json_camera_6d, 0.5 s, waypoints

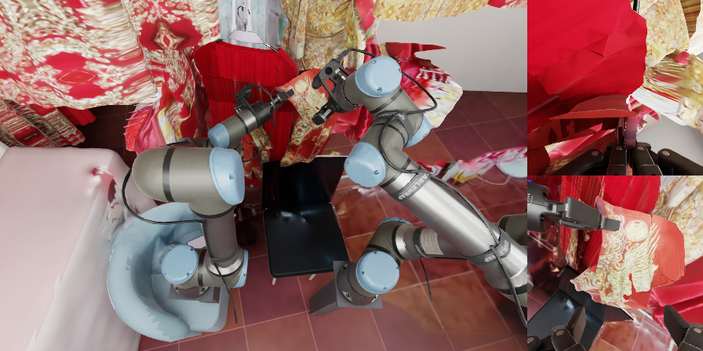R 193 -212 819, -11 -8 99, 69 -72 2, 88. L 93 -286 930, 77 -57 28, 27 -11 -96, 4. Camera 1896, 1 -52 -85
{"right": {"position": [0.193, -0.212, 0.819], "rotation": [-0.715, -0.685, -0.138, 0.690, -0.724, 0.017], "gripper": 0.088}, "left": {"position": [0.093, -0.286, 0.930], "rotation": [-0.577, -0.814, -0.064, 0.266, -0.113, -0.957], "gripper": 0.004}}

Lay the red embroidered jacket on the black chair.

{"right": {"position": [0.301, -0.169, 0.759], "rotation": [-0.653, -0.756, -0.041, 0.732, -0.644, 0.223], "gripper": 0.087}, "left": {"position": [0.141, -0.283, 0.888], "rotation": [-0.447, -0.893, 0.054, 0.359, -0.234, -0.903], "gripper": 0.000}}
